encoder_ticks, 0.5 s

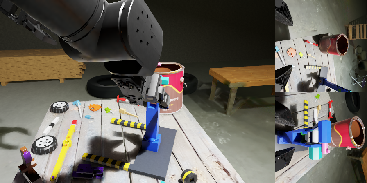R joints 58 -145 -33 -96 -99 1 18, 557 -74 184, 33 63 -70, 89 -46 0, 54. L joints 44 28 97 -161 104 80 -1, 260 343 294, 77 -20 -60, -25 -97 0, 92. Camera 424 -588 467, 16 90 -41, 99 -17 0
2707,395,1675,956,919,2063,2249,54,2551,2369,3146,218,3232,2960,2037,92

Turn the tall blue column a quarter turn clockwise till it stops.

2716,389,1671,965,918,2060,2248,54,2551,2369,3146,218,3232,2960,2037,92
